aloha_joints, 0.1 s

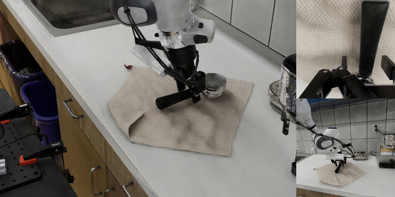R joints 8 24 -21 -131 41 163 -52, 557 -151 215, 24 1 -97, -2 100 1, 60. Camera -75 -1007 858, 43 73 -53, 86 -51 0
[0.142, 0.413, -0.359, -2.283, 0.711, 2.848, -0.902, 0.68]

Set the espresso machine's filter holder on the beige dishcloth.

[0.146, 0.411, -0.361, -2.290, 0.707, 2.853, -0.899, 0.68]
